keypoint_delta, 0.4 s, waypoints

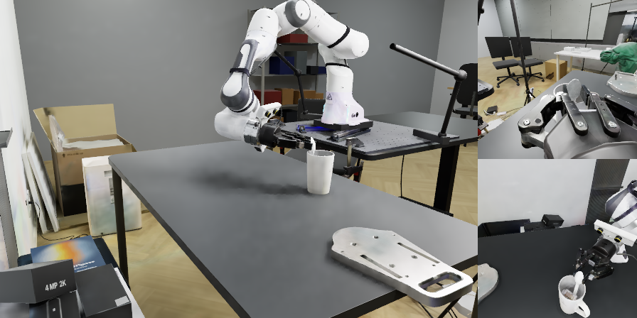R 229 267 1178, 87 12 -47, -47 0 -88, 30. Camera 417, 0 26 97, 100 0 0

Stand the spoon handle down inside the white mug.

R500501501486500473515500526
